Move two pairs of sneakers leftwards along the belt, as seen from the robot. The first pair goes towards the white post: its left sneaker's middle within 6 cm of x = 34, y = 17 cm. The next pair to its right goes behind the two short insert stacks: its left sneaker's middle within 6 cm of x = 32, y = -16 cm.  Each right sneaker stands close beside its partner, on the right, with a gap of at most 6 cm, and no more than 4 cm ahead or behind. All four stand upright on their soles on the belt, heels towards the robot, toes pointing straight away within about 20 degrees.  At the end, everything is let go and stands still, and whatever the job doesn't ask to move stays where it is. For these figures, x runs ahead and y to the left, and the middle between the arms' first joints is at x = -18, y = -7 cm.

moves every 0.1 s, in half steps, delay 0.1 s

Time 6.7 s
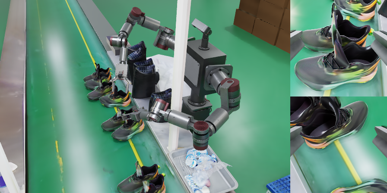C535 R457765641490585448401499517082e474671748 L473767597458550576585493552083e566717499

R511530483e494518481
R505514493e498506493
R501504498
hold
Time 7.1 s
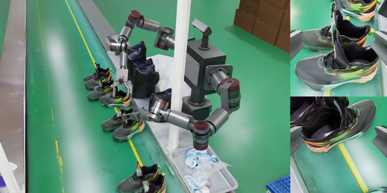C535 R459770638492585448401500516082e472675744 L473767597458550576585493552083e566717499

hold
hold
R498510493498500499478 L495510507501500498477
R499520487498500499478 L491518512501500498477
R499524487500500500485 L490522515500500500485
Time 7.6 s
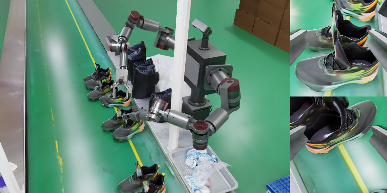C535 R458772637492585447401501516069e472676743 L472768597458550576585493552068e565717500

R497524486 L490524515
R497524486 L491522514
R500522489 L493518512
R499520491 L495518513501502498500
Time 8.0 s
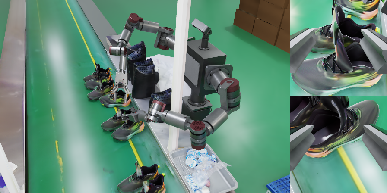C535 R457776634492585447401501516060e471679740 L470772600458550576585493552060e563719502

R500518489 L495516513
R500516489 L497514514
R499514491 L496514511
R501514492 L497512509
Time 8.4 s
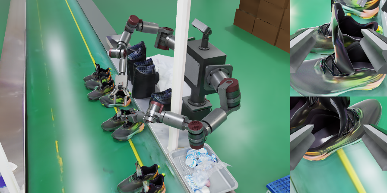C535 R457780632492585447401501516060e471681737 L468776602459550576585493551060e561721505

R500514494 L497510509
R500512494 L497510508
R500510494 L497510508
R500508494 L498508506
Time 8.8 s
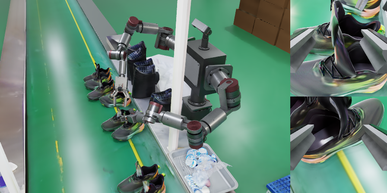C535 R457782631492585447401501516060e471683735 L468778604459550576585493551060e560723506

R500508496 L498508506
R501508496 L498508506
R501506496 L500506506
R500504496 L500504504
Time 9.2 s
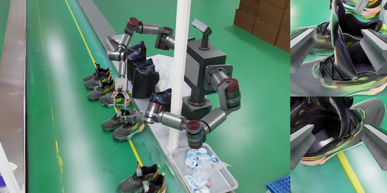C535 R457784630492585447401501516060e471684734 L467779605459550576586492551060e559723507

R499506497 L499504504
R501506498 L499504504
R501504498 L499504504
R501504498 L499504502
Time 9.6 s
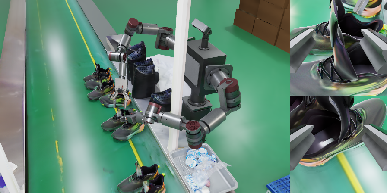C535 R457785629492585447401501516060e471685734 L467780606459550576586492551060e559724508

R500504496 L499506502
R500504496 L499504504
R501504498 L499504504
R501504498 L499504504
